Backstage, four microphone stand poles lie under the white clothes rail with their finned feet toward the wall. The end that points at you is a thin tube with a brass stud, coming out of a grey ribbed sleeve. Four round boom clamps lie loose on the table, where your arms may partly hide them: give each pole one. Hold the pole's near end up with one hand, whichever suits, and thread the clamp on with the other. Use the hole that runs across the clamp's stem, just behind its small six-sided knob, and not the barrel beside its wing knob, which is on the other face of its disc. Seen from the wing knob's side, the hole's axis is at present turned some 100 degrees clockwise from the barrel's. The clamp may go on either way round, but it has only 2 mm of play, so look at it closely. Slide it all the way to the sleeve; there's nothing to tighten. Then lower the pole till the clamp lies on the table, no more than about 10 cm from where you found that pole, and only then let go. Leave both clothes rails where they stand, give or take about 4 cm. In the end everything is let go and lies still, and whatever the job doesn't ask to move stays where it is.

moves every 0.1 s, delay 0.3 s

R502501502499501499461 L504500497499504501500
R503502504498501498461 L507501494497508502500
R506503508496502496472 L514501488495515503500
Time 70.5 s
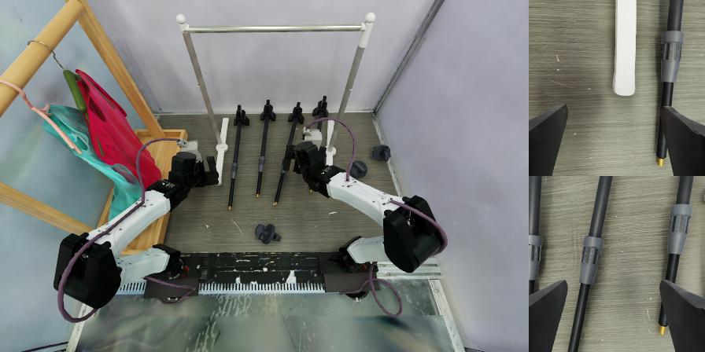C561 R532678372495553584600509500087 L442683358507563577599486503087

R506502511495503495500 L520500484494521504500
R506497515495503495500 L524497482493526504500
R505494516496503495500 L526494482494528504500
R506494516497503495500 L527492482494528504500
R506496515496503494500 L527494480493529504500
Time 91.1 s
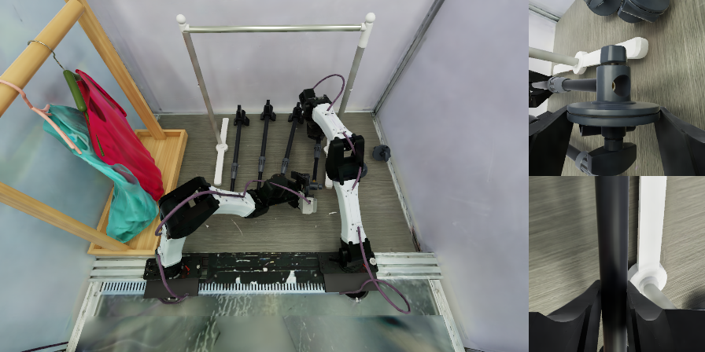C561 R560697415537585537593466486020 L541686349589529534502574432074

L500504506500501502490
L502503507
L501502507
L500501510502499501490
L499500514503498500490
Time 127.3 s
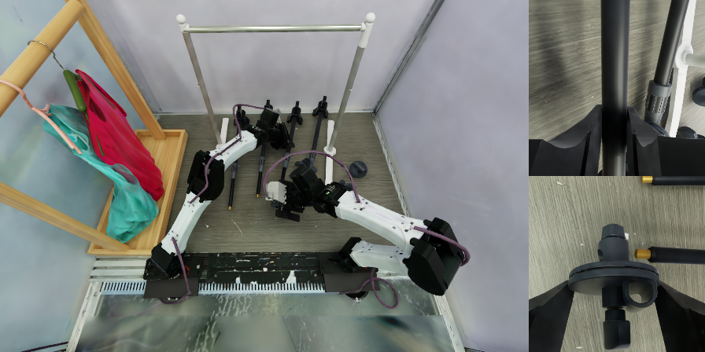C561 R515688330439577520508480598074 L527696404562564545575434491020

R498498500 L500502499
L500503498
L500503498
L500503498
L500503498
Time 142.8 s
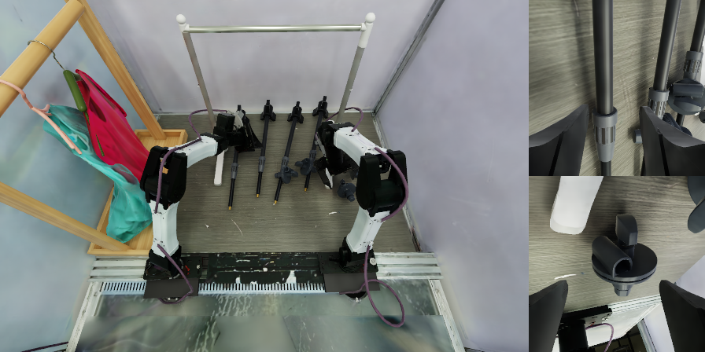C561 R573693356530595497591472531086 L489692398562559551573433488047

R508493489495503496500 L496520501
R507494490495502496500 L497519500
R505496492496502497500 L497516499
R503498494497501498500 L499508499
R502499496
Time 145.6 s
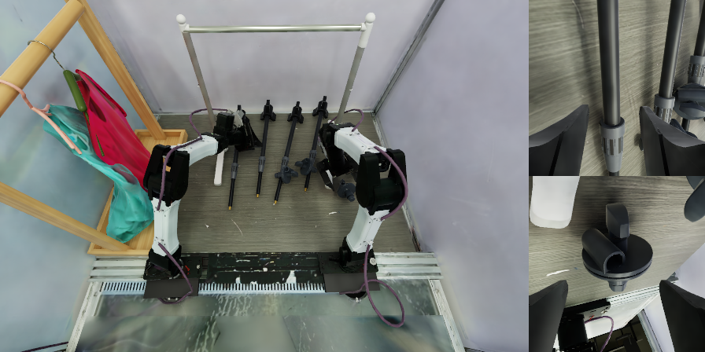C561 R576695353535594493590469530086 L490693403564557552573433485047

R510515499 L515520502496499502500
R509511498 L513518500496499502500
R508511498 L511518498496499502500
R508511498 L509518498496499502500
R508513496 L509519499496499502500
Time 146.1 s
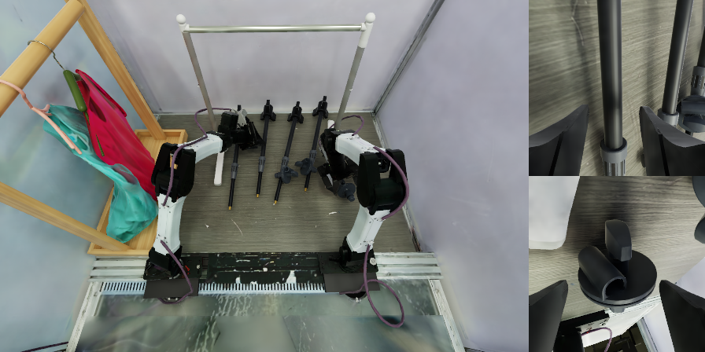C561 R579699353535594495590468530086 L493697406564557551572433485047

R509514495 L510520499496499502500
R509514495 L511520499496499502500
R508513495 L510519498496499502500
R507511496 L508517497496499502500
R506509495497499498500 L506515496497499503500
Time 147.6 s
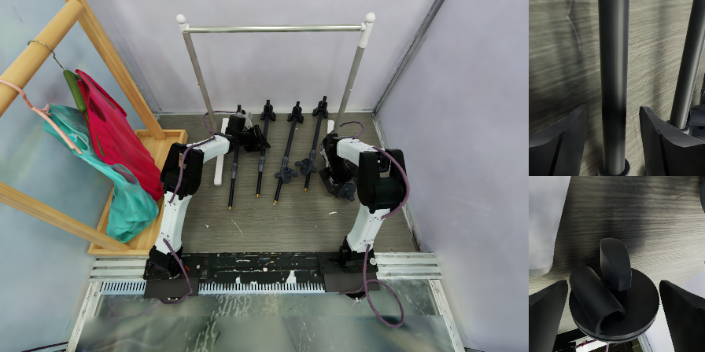C561 R581705353536593496589468532086 L497704407562561549574434489047

L499498501
L499498501
L499498501
L500498500
L500498500
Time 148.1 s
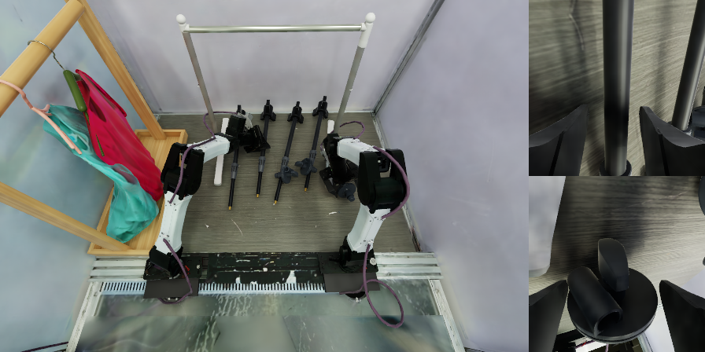C561 R582705353536593496589467532086 L497704407562561550574434489047

hold
hold
L501498500
L501498500
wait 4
R499500500500500500460 L500498500500501499460
R499500500500500500460 L500498500500501499460
R500500500500500500460 L501499500500501499463
R500500499500500500460 L500500500500500500481
R500500500500500500460 L500500500500500500481
R499500500500500500460 L500500500500500500481
R497490499501499501490 L500496499498500500490
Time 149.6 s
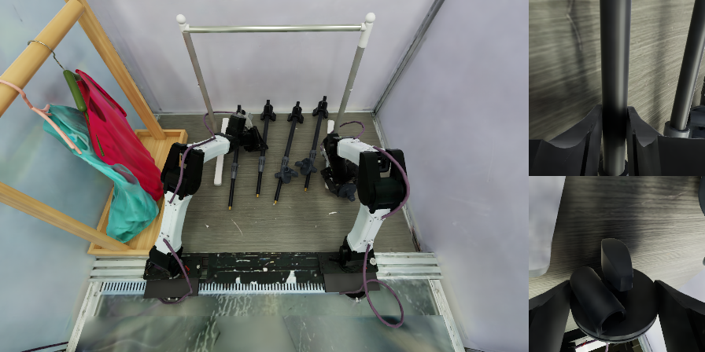C561 R582705353536593496589467532075 L498704407562561549574434489020

R496481499502497502490 L500493499496500500490
R488471497505491507490 L500489498494500501490
R480462495508486511490 L500487498493500501490
R470459493511481515490 L500487498493501500490
R463462491510479516490 L500487499492501500490
R457471489509478517490 L500486499492501500490
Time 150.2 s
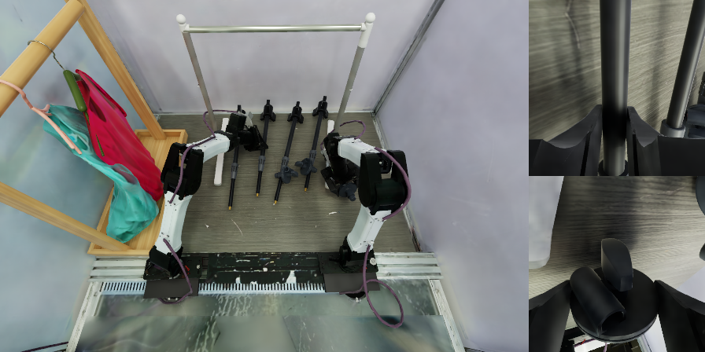C561 R581700353533594500589469534075 L498702406561564547575434492020

R453478488508477517490 L500485498491501499490
R449483487508478517490 L500485498492501499490
R447484489509479517490 L500485497491501498490
R457487494508484514490 L500487497493501498490
R457490494507485514490 L500491496495501498490
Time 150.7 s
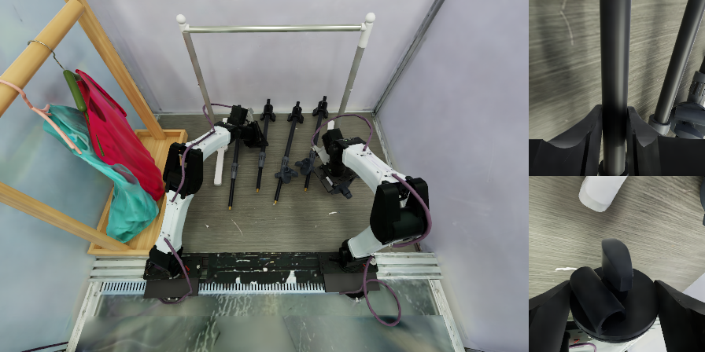C561 R567689348514597519583478551075 L498697407559569542576436497020

R455491495508485514490 L499494496496501498490
R456492497509486514490 L500495497497501497490
R451491498511485515490 L500495497497501497490
R448490500512486517490 L500496497498501497490
R448491501511487516490 L500496497498501498490
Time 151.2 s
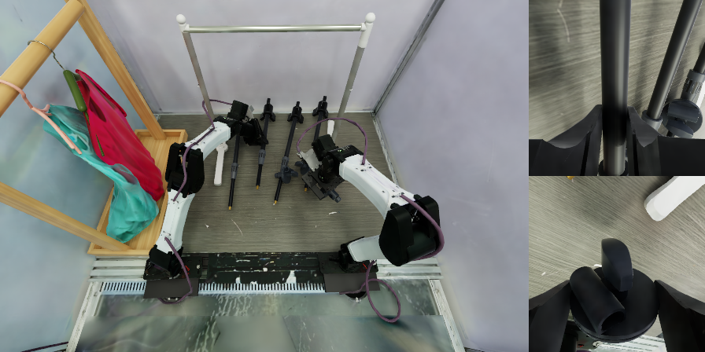C561 R553686343497597524574485566075 L498695407559571539577436500020

R445491501511487517490 L501497498
R443491501512488518490 L501498498
R444491501512488518490 L502498498
R441490500512488518490 L502500499
R439488502512488519490 L502500499
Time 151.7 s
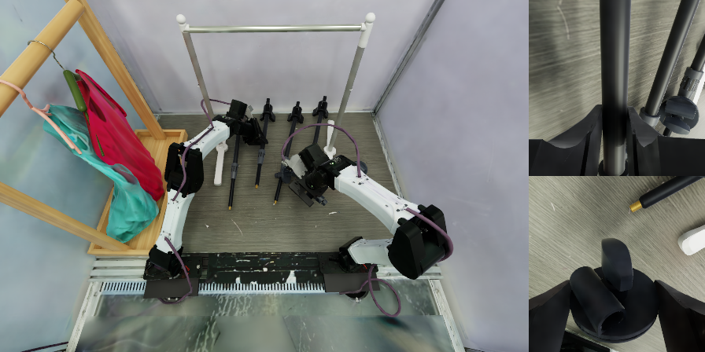C561 R539686340482594530563487577075 L497694407560570538576435501020

R440487503512489519490
R439487502512488520490
R438486502512487521490
R440486502511487520490
R438484502511487521490
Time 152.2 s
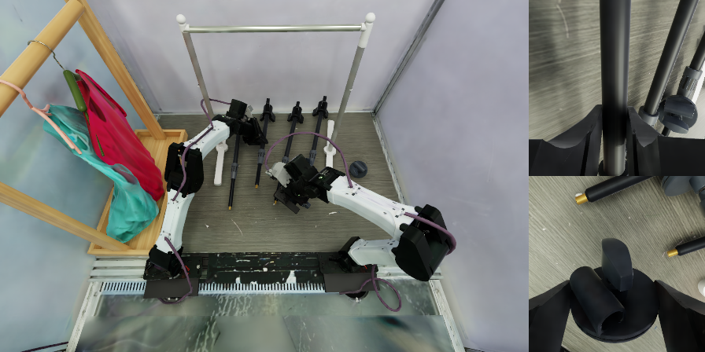C561 R523687336466588534552487585075 L497694407560570537576435501020

R440483502511487520490
R443485502510487520490
R453485502508490517490
R457483503508490516490
R460482503508491515490
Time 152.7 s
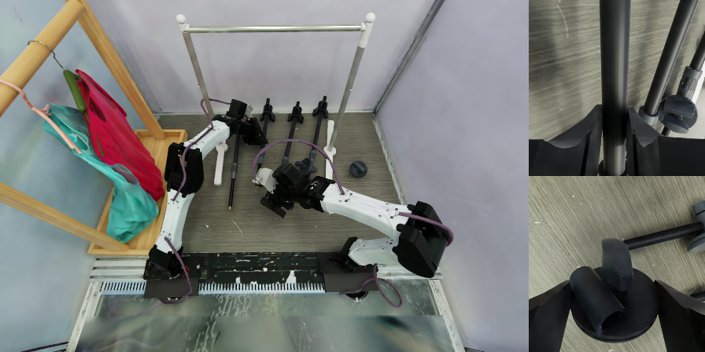C561 R507687334450579535540486590075 L497694407560570537576434501020

R462482502507490515490
R465483502507491514490
R468483502506491513490
R468483501506491513490
R469483500506491512490
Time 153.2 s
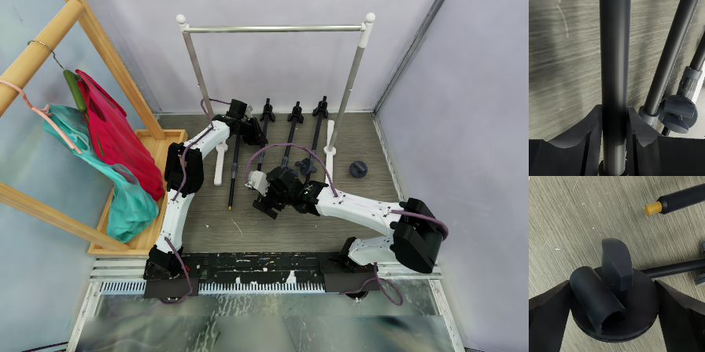C561 R500686333441573534535485592075 L497694407560570537576434501020

R469483500506491512490
R471484500506492512490
R475484501506493511490
R478484501505494510490
R479484501505495509490
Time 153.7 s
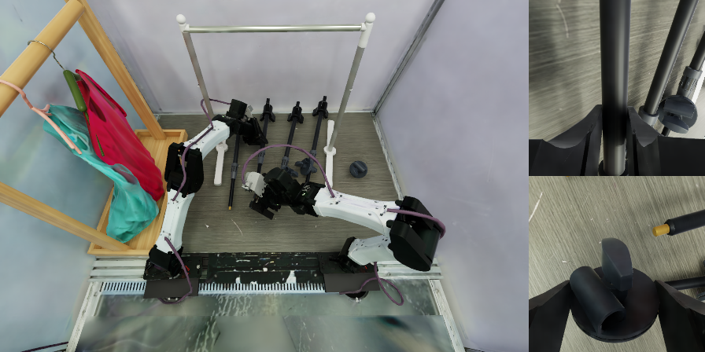C561 R496685333437571533532485594075 L497694407560570537575434501020

R480484501504495509490
R480484501504495509490
R482485503504496509490
R485486503504497507490
R489489503503498506490
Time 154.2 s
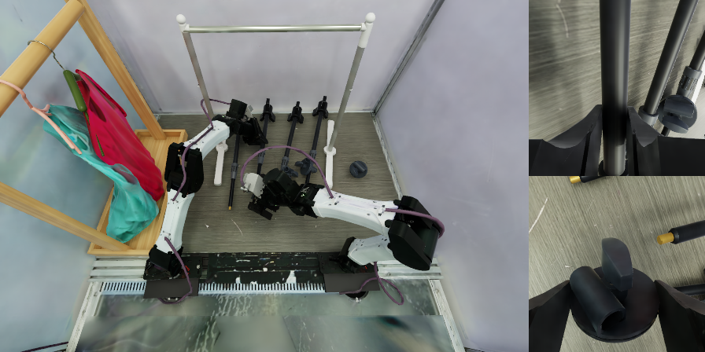C561 R494685332435569532530485594075 L497694407561570537575434501020

R494493502502499503490
R497495502
R500498502
R500498502
R500498502
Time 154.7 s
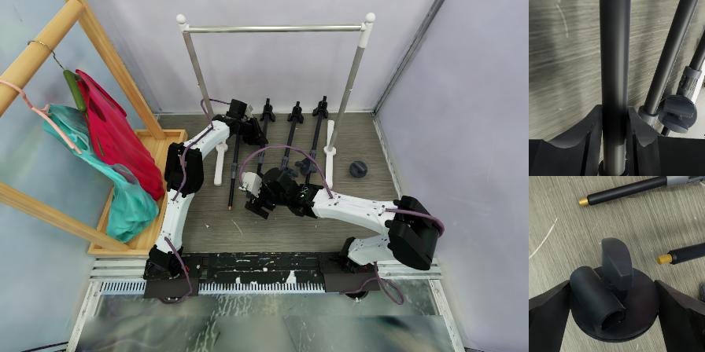C561 R490682333430564532528484595075 L497694407561570537575434501020

R500499501
R500499501
R500498501
R500498501
R500498501
R501499501
hold
R502501500
R502502500
R502501500
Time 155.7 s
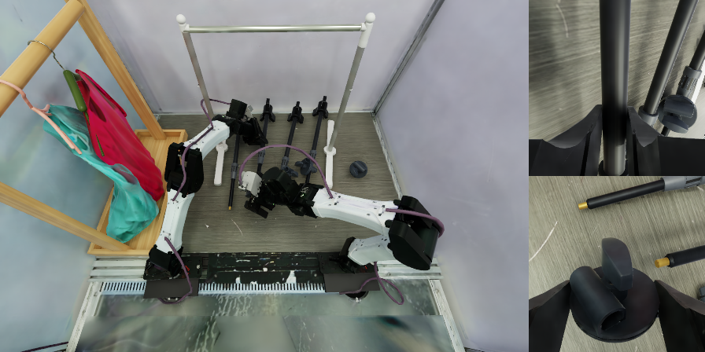C561 R490681333429563532528483595075 L497694407561570537575434501020

R502501500
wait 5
R496500501
R493500501
R486501503501499500490
R481502503502498501490
R478502506502498501490
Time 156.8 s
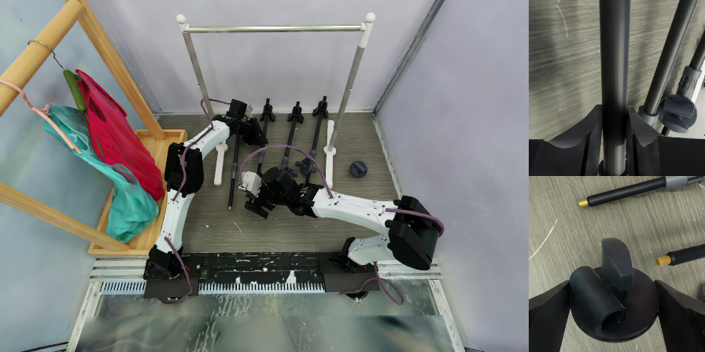C561 R490682333430564532528484595075 L497694407561570537575434501020

R477500509503498501490
R481496509504498502490
R486494512504499503490
R491494512504499503490
R492495514503499503490
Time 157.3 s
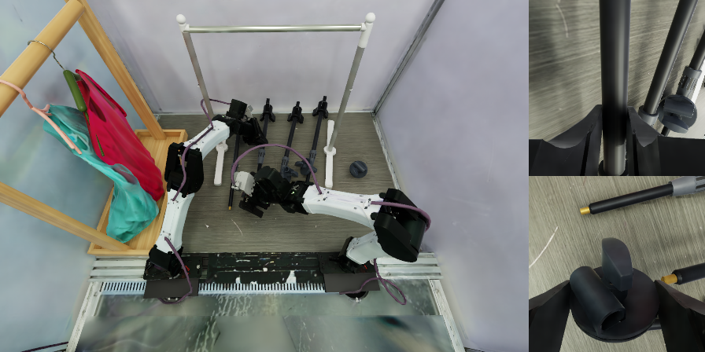C561 R484684335431566530526484595075 L497694407561570537575434501020

R494496513503499503490
R495496512503499503490
R495496511502499503490
R495495512502499503490
R494496511502499503490
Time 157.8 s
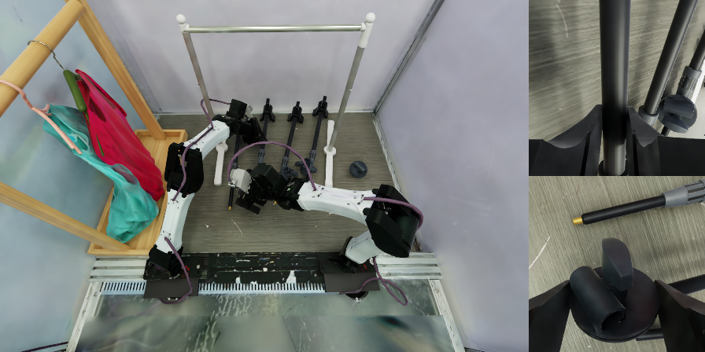C561 R483684338431566531526482595075 L497694407561570537575434501020

R494496510501498503490
R494496507501498503490
R494496505501498504490
R495496502501498503490
R495496501501498503490
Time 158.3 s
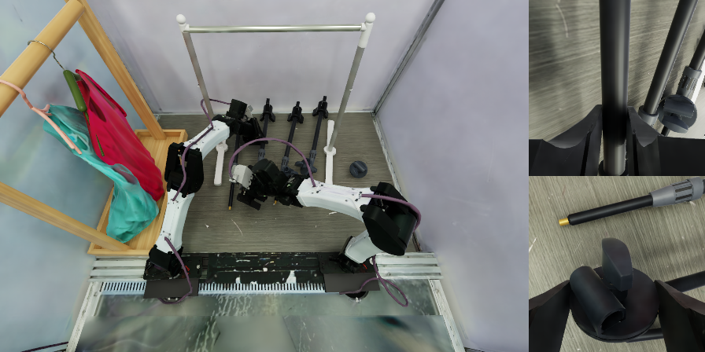C561 R483684342431565532526481595075 L497694407561570537575434501020

R495496501501499503490
R495497501501499503490
R496497501501499503490
R497498501
hold
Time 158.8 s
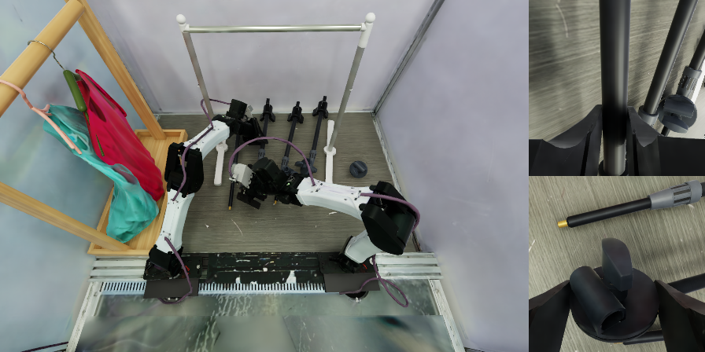C561 R483684342431565532526481595075 L497694407561570537575434501020

hold
R501502499
R502503499
R502503499
R502503499
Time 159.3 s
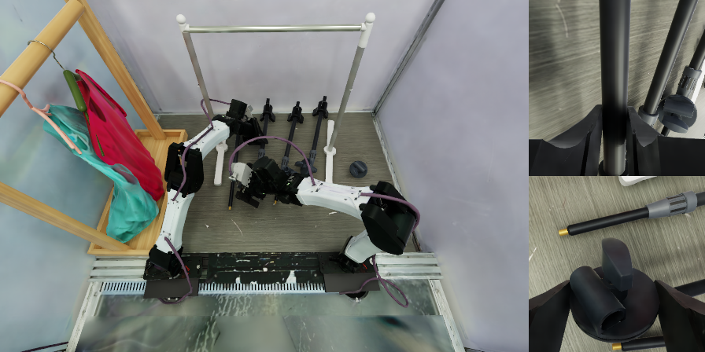C561 R482682343428562532526481595075 L497694407561570537575434501020

R502503499
R502503499
R502503499
R502503499
R502503499
R502503499
R502503499
R501502499
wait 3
R501501501
R503502502
R503502504
R502502505
R500501504
R499501503
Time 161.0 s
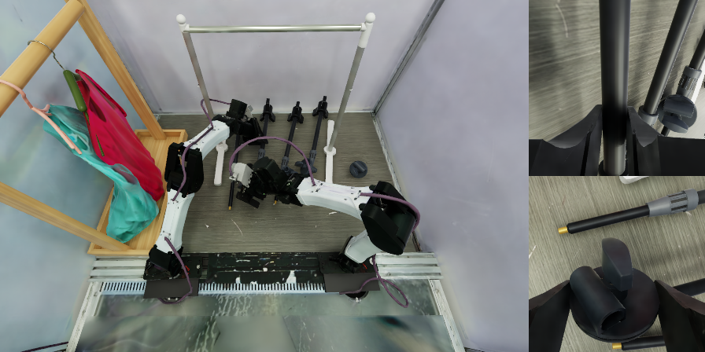C561 R483683343429563532526481595075 L497694407561570537575434501020

R498500501
R497499500
R497498500
R497498500
R498498502
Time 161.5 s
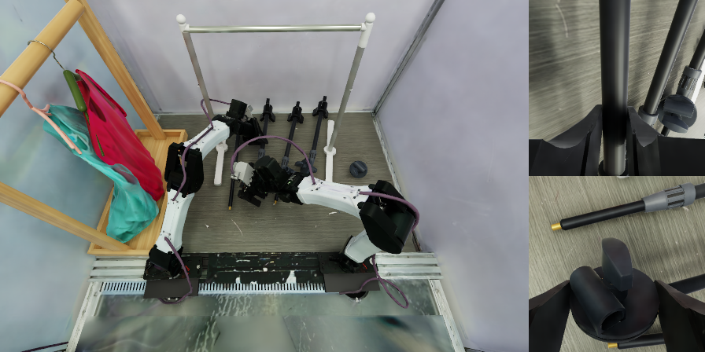C561 R483684344430564532526481595075 L497694407561570537575434501020

R498498504
R498498506
R498497507
R498495509
R497493511
R497493511
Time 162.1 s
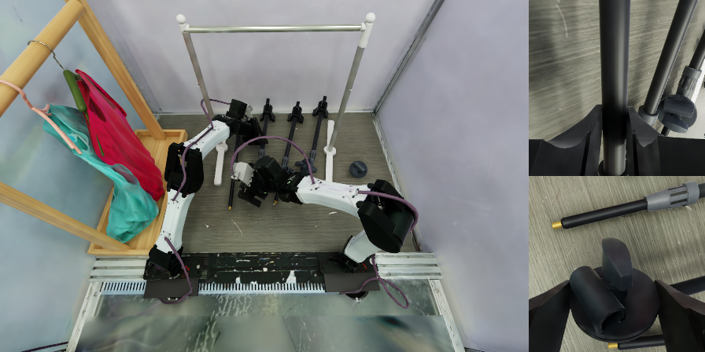C561 R484686344430564530525482595075 L497694407561570537575434501020

R496492512
R497492513
R497492512
R497492509
R497492507
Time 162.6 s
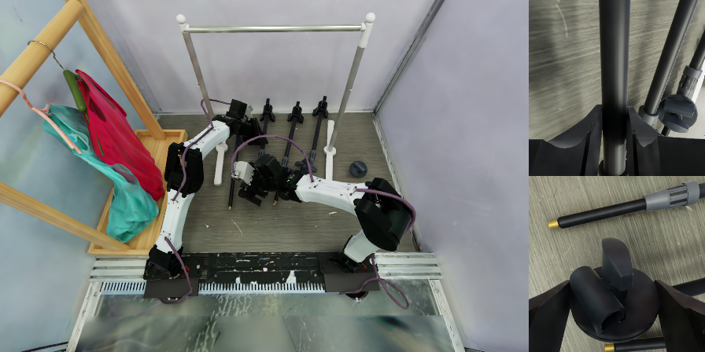C561 R484686346429564530524483595075 L497694407561570537575434501020

R497492506
R497492506
R497492507
R497492506
R498493504
R499496502
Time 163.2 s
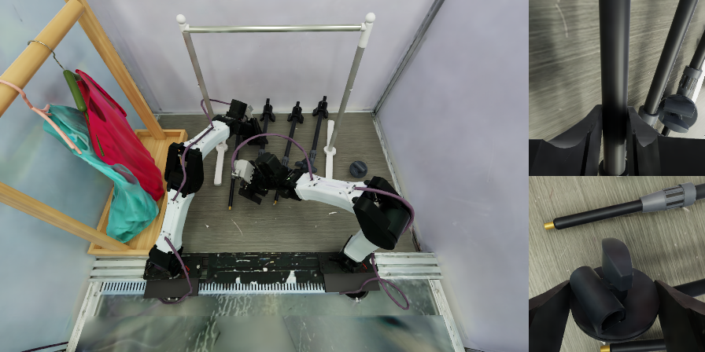C561 R483686347429564530524483595075 L497694407561570537575434501020

hold
hold
R500499505
R501499510
R502500519
R502500526
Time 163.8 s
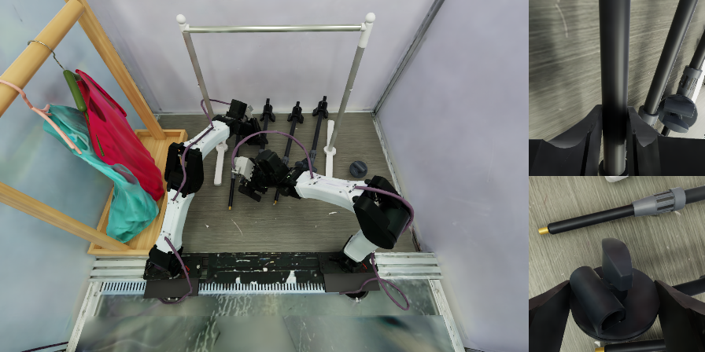C561 R483685349429563531525482595075 L497694407561570537575434501020

R502499530
R501499529
R500500526500497501490
R500500525500496501490
R500500525499496501490
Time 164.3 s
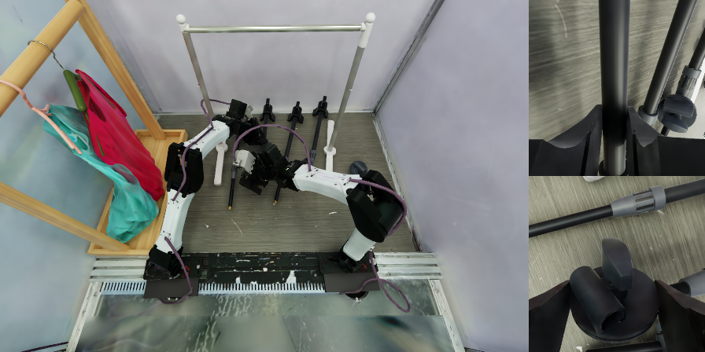C561 R484685360430564533528481594075 L497694407561570537575434501020

R500500524499496502490
R499500520499496502490
R499500516499496502490
R498504509501496501490 L499503500501500500490
R498509503502496501490 L499506500503500500490
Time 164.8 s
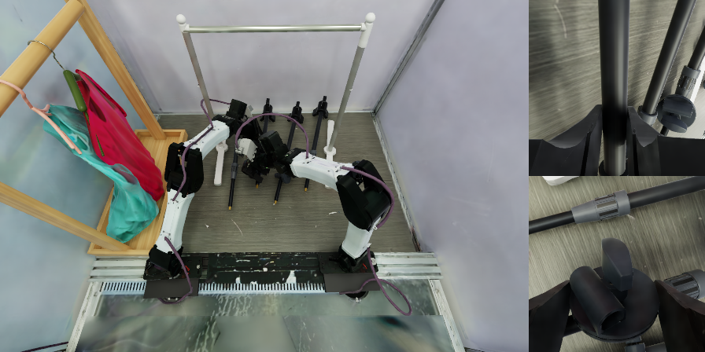C561 R485686371430564533528481594075 L497694407561570537575434501020

R499517503506497500490 L499510500505500500490
R498524503509498500490 L499513500507499499490
R498525504512498501490 L498514500508499500490
R498522506513499501490 L498512501508498500490
R497516507513500502490 L497508502507498500490
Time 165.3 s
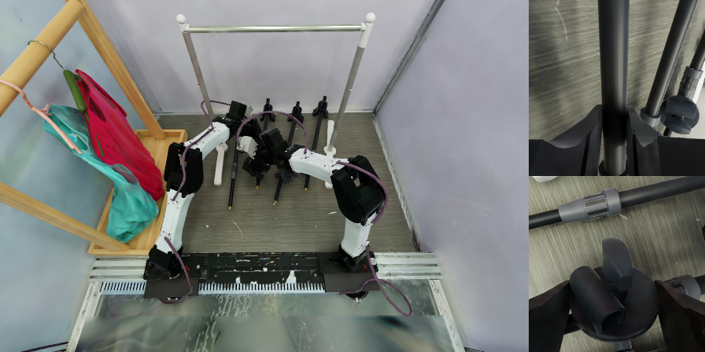C561 R486691372430565531525482595075 L498697407562568539574433498020

R497509507511501502490 L497504502505498501490
R497507507510501502490 L497502501505497501490
R498505507509501502490 L497502501504497501490
R498506507509501502490 L497502501504497501490
R498506507509501502490 L498501501504497501490
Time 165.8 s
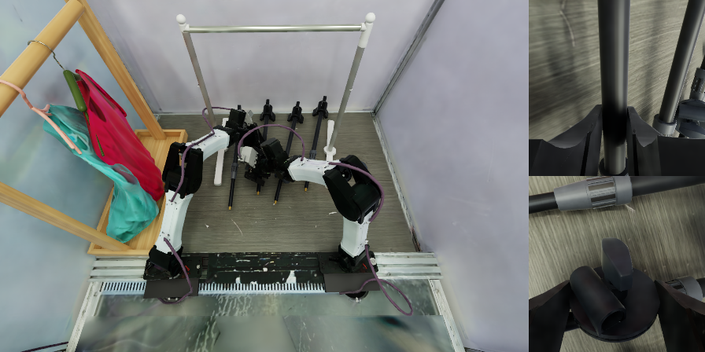C561 R486698372430563534523475594075 L498701407564564543573432492020

R498506507509501502490 L498502500504497501490
R498506506509501501490 L498501500504497501490
R499505505508501501490 L498501499502498501490
R499505505507501501490 L498501498
R500504504506501500490 L498501498
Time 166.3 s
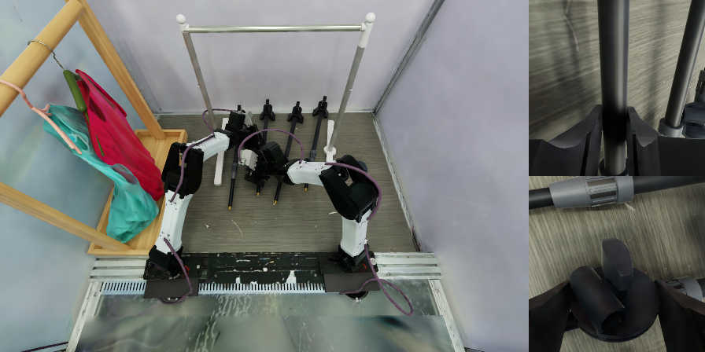C561 R485701372430561537523471593075 L497702407564562546573432490020

R500504504506500500490 L499501497
R501504503505500500490 L499501497
R501504503505500500490 L499501497
R501504503505501500490 L499501497
R501503503504501500490 L499501497
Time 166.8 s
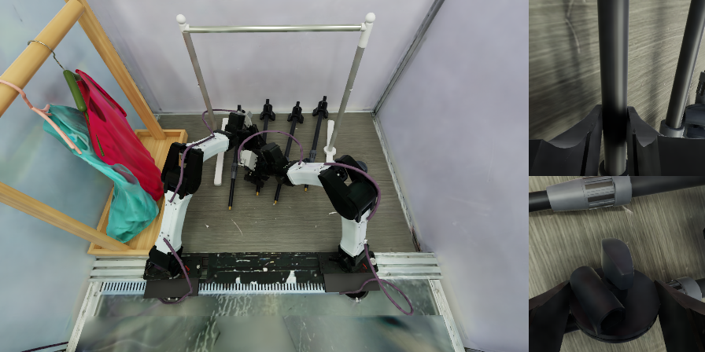C561 R485701373429559538524469592075 L497702408564561547573432489020

R502503503503501499490 L499501497
R502504502503500498490 L499501497
R502504502502500498490 L499501497
R502504502502500498490 L499501497
R502504502502500498490 L500501497
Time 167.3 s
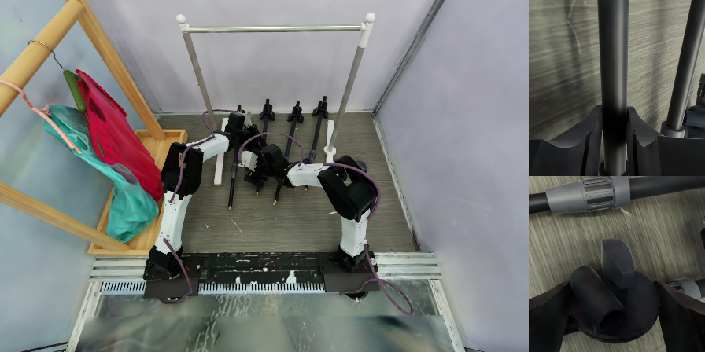C561 R485701373428558539524468591074 L497702408563561549573433489020

R502503502502500498490 L500501497
R502504502502500498490 L499501497
R502504502502500498490 L499501497
R502504502502500498490 L500501497
R502504502502500498490 L499501497
R502504502 L499501497
R501502501501500499514 L500500498
R501500500501500500513 L500500499500500500490
R501501500501500499512 L500499500500500500528
R502503497 L500500500500500500528
R502504496497500499500 L501500500500500500527
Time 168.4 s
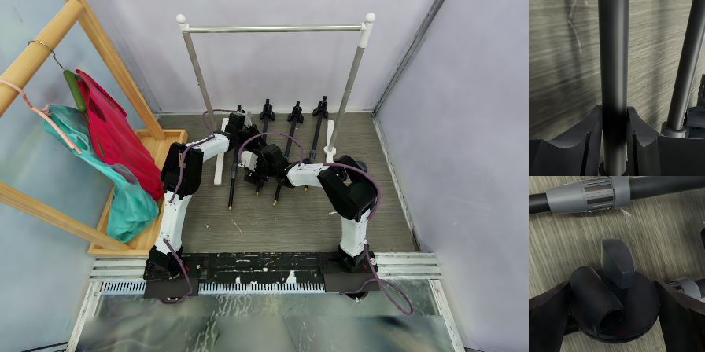C561 R484700374428556541524465590085 L497702407562562549574434490021

R502503496497501499500 L502496506503500498500
R502503496497501499500 L502493510505500497500
R502503496497501499500 L502492512506500497500
R502503496497501499500 L502492512506500497500
R508493491497501499500 L497488506506500497500
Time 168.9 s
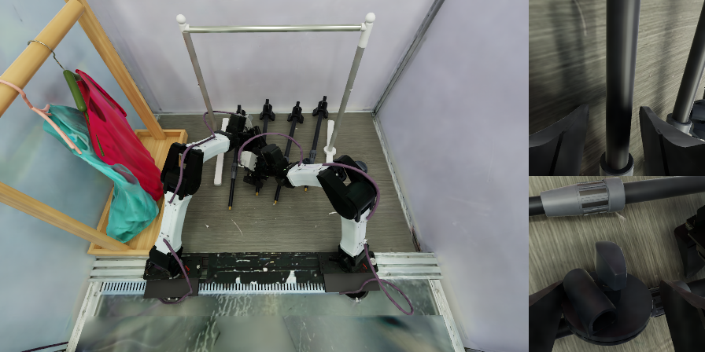C561 R484700374428556541524464590086 L497704404561566545576435493047

R514483485 L492485500504500498500
R522473480 L486482492
R527462475498502499500 L482478490
R527460475 L479477491502500500500
R533469478495508502500 L480481492501500504500
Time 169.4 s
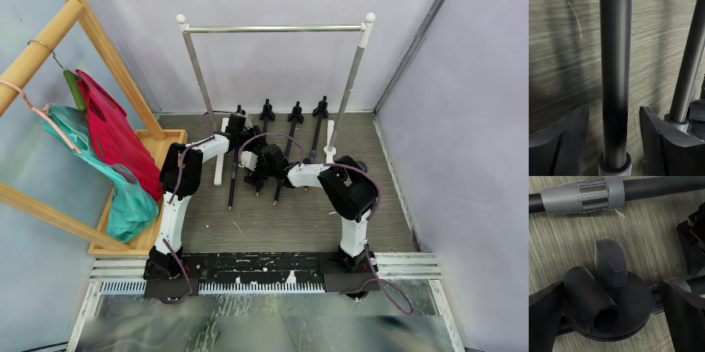C561 R486698373429557542524464590086 L496702404561564547575434491047

R539482480491515504500 L483486491501500509500
R544493481487521505500 L485493488499500512500
R544495483486524507500 L484497487498499515500
R543493486486526509500 L485497487498499515500
R542492487487526510500 L487496488498499515500
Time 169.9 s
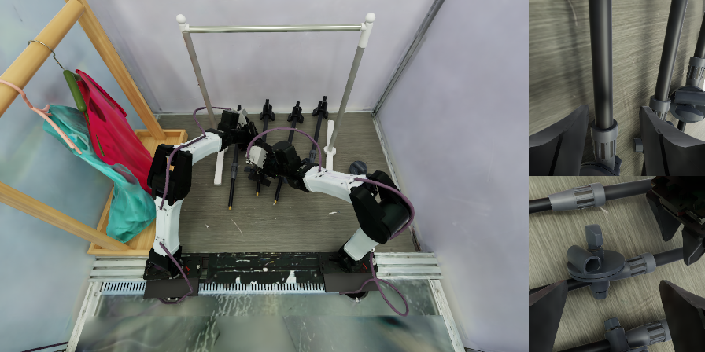C561 R496683368431552550535463586086 L491692401560563549576436490047

R542495487487526510500 L490493489498500515500
R542498488486527510500 L491490491499500514500
R542502488486527510500 L491489492500500513500
R542504488486527510500 L490490491500499512500
R542507488486527510500 L490492492500499512500
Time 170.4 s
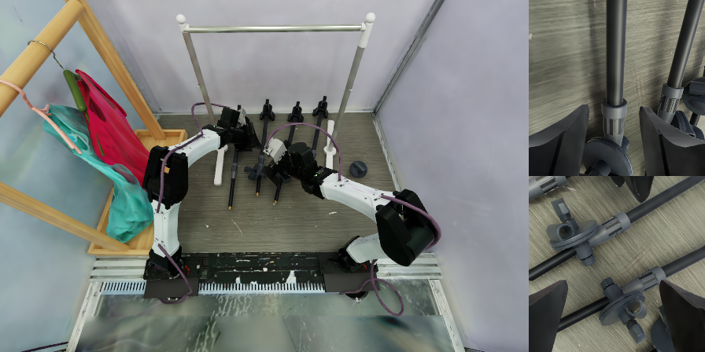C561 R511676367444549567566477571086 L488690396549573548585448492047

R542508488487527510500 L491492493500500512500
R541509489487527510500 L491492494500500511500
R541511489487527510500 L491492494500500511500
R541512489487527511500 L491493493499500510500
R541513489488527511500 L491492494500500510500
